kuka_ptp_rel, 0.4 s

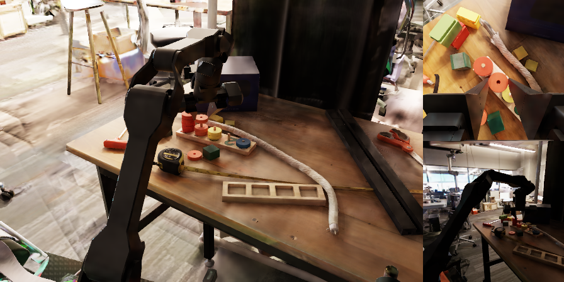R joints 7 129 124 -63 -16 -34, 511 112 68, 31 31 -90, 70 -71 0, 33. Camera -299 -334 519, 77 40 -50, 46 -89 0

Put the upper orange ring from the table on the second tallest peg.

PTP_REL {A1 0.02, A2 -0.12, A3 -1.53, A4 1.47, A5 0.01, A6 0.02}
GRIP(25.7)
